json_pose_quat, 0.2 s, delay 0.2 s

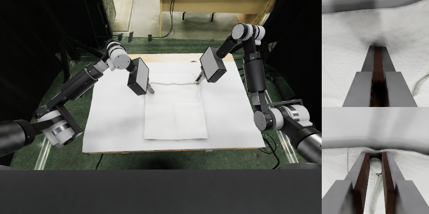R 648 -203 26, -1 30 -95, -99 -14 -4, 10. L 586 37 19, -1 -43 -90, 100 -6 2, 0. Base. Head 0 60. Camera 136 0 650, 50 -1 -87, 0 -100 1
{"right": {"position": [0.648, -0.203, 0.026], "rotation": [0.114, -0.748, 0.646, 0.103], "gripper": 0.010}, "left": {"position": [0.586, 0.037, 0.019], "rotation": [0.156, 0.711, 0.668, -0.153], "gripper": 0.000}, "base": [0.000, 0.000, 0.000], "head": [0.000, 1.048]}

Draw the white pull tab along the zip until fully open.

{"right": {"position": [0.648, -0.209, 0.026], "gripper": 0.000}, "left": {"rotation": [0.155, 0.711, 0.669, -0.152]}, "head": [0.000, 1.047]}
